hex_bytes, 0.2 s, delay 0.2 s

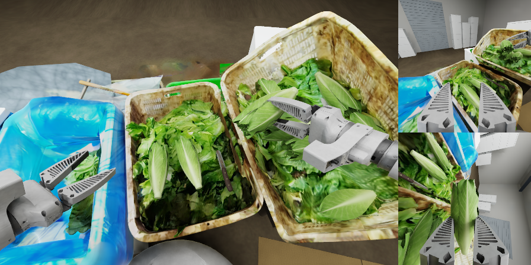R 216 398 337, -54 39 75, -29 -92 27, 61. L -262 438 189, 44 45 78, 87 2 -50, 87. Camera 1046, 1 84 55, 100 -1 0

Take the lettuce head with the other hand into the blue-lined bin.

8FA81A92673A83C75D83386B88788676F7E684846C
